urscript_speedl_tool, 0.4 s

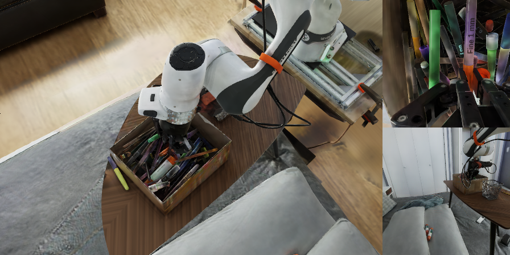R -47 1010 460, -14 98 -12, 68 0 -74, 13. Camera 1075, 1 89 46, 100 -1 0

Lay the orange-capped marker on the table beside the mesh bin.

speedl(in_tool([-0.025, -0.001, -0.089, 0.00, 0.00, 0.00]), a=5)
rq_move(254)
